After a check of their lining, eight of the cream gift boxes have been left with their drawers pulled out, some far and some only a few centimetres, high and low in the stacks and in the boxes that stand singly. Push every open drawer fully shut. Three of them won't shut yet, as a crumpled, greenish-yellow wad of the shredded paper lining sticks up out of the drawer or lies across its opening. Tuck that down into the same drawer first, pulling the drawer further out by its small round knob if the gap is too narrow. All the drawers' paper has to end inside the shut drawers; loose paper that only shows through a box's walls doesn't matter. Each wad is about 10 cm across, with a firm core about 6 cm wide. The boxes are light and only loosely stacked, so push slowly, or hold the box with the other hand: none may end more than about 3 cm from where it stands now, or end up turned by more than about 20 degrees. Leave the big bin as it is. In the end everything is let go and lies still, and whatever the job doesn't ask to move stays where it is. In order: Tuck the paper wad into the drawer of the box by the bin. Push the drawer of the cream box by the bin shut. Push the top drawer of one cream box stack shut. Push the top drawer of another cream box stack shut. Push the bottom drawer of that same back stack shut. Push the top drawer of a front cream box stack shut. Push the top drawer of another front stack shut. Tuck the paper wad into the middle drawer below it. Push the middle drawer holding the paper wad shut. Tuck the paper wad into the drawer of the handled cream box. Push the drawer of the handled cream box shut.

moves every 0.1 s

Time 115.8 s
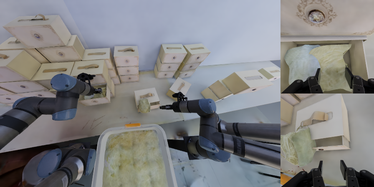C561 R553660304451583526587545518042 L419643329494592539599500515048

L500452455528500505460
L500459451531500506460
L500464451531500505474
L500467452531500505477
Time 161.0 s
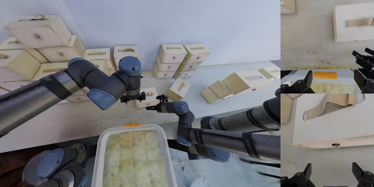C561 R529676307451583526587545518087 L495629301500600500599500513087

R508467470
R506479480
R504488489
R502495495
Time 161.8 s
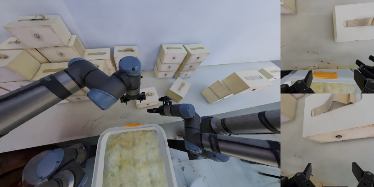C561 R531669301451583526587545518087 L495629301500600500599500513087

hold
hold
hold
hold
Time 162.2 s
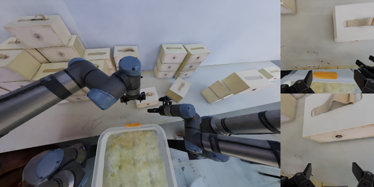C561 R531669301451583526587545518087 L495629301500600500599500513087

hold
hold
hold
hold
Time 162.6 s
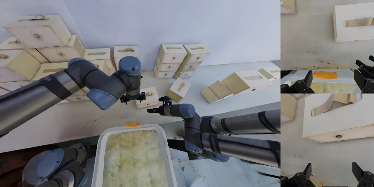C561 R531669301451583526587545518087 L495629301500600500599500513087

hold
hold
hold
hold
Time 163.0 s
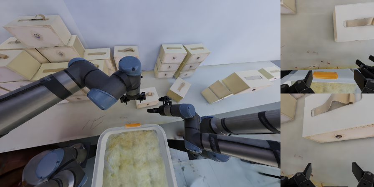C561 R531669301451583526587545518087 L495629301500600500599500513087

done
